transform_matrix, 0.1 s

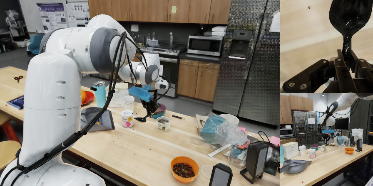R 613 33 140, -2 1 -100, 36 93 0, 16. Camera -152 -312 679, 80 42 -43, 45 -89 -3
matrix: -0.933 0.359 -0.020 0.613 0.359 0.933 0.012 0.033 0.023 0.004 -1.000 0.140; gripper: 0.016

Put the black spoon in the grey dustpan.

matrix: -0.945 0.325 -0.016 0.621 0.325 0.946 0.003 0.068 0.016 -0.002 -1.000 0.145; gripper: 0.000
